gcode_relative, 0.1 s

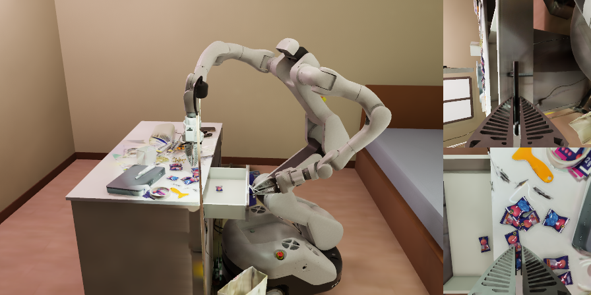R 504 -18 170, 0 -1 -100, 91 -42 0, 9. L 251 159 62, 84 -39 -37, -34 16 -93, 9. Camera 985 1683 896, -33 -88 -34, -94 35 0

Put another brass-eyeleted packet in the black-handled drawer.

T1 G91 G1 X-0.5 Y1.4 Z-3.1 A0.0 B0.0 C2.7 S20.2
T2 G91 G1 X0.0 Y0.0 Z0.0 A0.0 B0.0 C0.0 S5.6
